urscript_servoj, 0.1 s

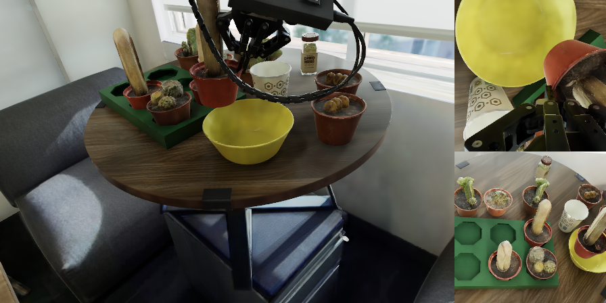R joints -30 28 6 -81 18 96 -73, 616 -190 166, -5 41 -91, -69 65 33, 5. Camera 229 -578 379, 52 62 -59, 71 -70 -11
servoj([-0.5186, 0.4904, 0.1010, -1.4147, 0.3182, 1.6776, -1.2743])
rq_move(242)

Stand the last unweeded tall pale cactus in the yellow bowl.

servoj([-0.5370, 0.6001, 0.0801, -1.2978, 0.2935, 1.6757, -1.3103])
rq_move(255)
